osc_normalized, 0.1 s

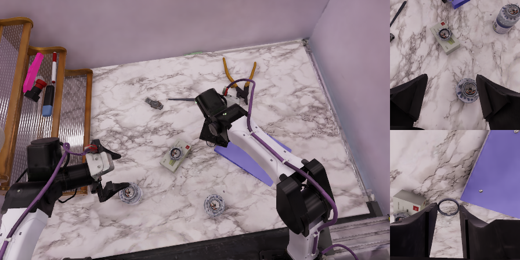R 384 -88 71, 33 1 -94, -34 -93 -13, 33. L 264 178 189, 30 -83 -46, -94 -33 -4, 77. Camera 74 -24 891, 39 -1 -92, -6 -100 -1

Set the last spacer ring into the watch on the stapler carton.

[-0.005, 0.025, 0.005, -0.006, -0.015, 0.079, 0.36, -0.044, 0.063, 0.031, 0.036, 0.008, 0.055, -0.83]
